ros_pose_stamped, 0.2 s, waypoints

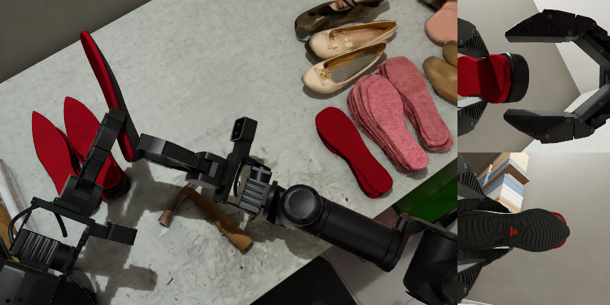R 495 46 255, 62 64 45, 37 27 -89, 83. L 546 53 275, 66 -75 4, 36 27 -89, 57. Camera 211 13 958, 25 -14 -96, -49 -87 0
right_pose: {position: {x: 0.4945, y: 0.0463, z: 0.2546}, orientation: {x: -0.493, y: 0.178, z: -0.351, w: 0.776}}
right_gripper: {position: 0.0827}
left_pose: {position: {x: 0.5462, y: 0.0530, z: 0.2748}, orientation: {x: -0.089, y: 0.687, z: -0.599, w: 0.402}}
left_gripper: {position: 0.0572}

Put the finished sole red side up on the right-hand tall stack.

right_pose: {position: {x: 0.4880, y: 0.0397, z: 0.2465}, orientation: {x: -0.494, y: 0.182, z: -0.352, w: 0.774}}
right_gripper: {position: 0.0842}
left_pose: {position: {x: 0.5461, y: 0.0530, z: 0.2747}, orientation: {x: -0.088, y: 0.687, z: -0.599, w: 0.401}}
left_gripper: {position: 0.0164}
